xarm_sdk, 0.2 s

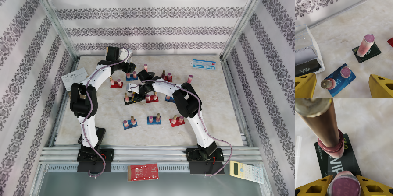R 362 103 32, 0 64 -77, 100 -1 0, 24. L 530 128 162, 62 -44 -65, -57 -82 1, 59. Camera -174 0 957, 50 1 -87, 0 -100 -2
right.set_servo_cartesian([362.0, 102.7, 31.7, -179.8, -39.5, 89.5])
right.set_gripper_position(215)
left.set_servo_cartesian([529.7, 127.9, 162.2, 179.2, -49.1, -34.4])
left.set_gripper_position(538)

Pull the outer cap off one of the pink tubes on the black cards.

right.set_servo_cartesian([362.0, 102.7, 31.8, -179.9, -39.5, 89.5])
right.set_gripper_position(0)
left.set_servo_cartesian([529.9, 127.8, 162.4, 179.2, -49.3, -34.6])
left.set_gripper_position(533)
